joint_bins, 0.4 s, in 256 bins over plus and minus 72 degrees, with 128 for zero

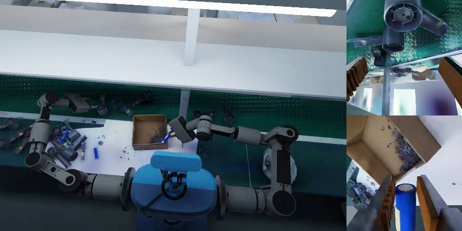R joints 10 84 -88 -84 -58 -59, 350 40 173, 13 54 -83, -58 -64 -51, 18. L joints -4 20 -59 -127 66 -121, 539 562 143, 55 -47 -69, 66 75 2, 68. Camera -178 -2 1203, 54 4 -84, 9 -100 1

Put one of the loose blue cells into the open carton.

123 147 148 114 133 60 47 128 128 128 128 128 128 255
